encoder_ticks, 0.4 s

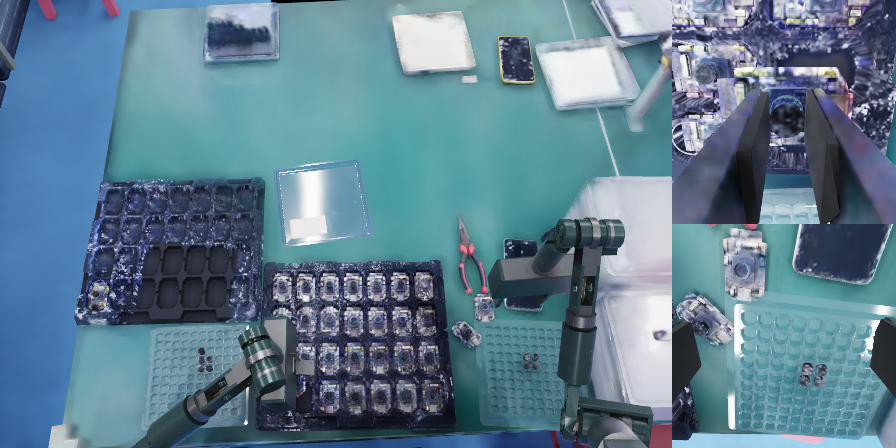R joints -70 73 99 -111 17 133 -5, 426 -414 131, -1 1 -100, 3 -100 -1, 80. L joints -99 -106 155 -108 -5 118 24, 304 43 86, 1 -13 -99, -100 3 -2, 15. Camera 31 -48 1245, 46 -1 -89, -5 -100 -2
1246,2884,3180,783,2239,3562,1994,80,923,847,3809,821,1995,3394,2317,15

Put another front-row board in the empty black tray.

1246,2884,3180,783,2239,3562,1994,80,865,867,3626,880,2013,3386,2494,9
